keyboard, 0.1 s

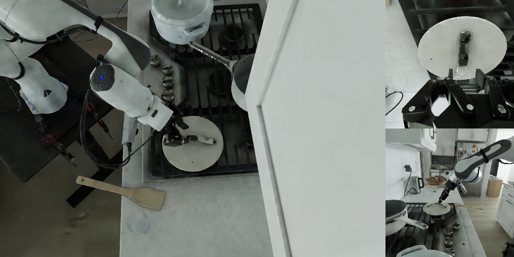R -34 861 426, 51 86 -1, -2 2 100, 46. Camera 983, -1 89 46, 100 1 0

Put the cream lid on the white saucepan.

> d2 f2 x1
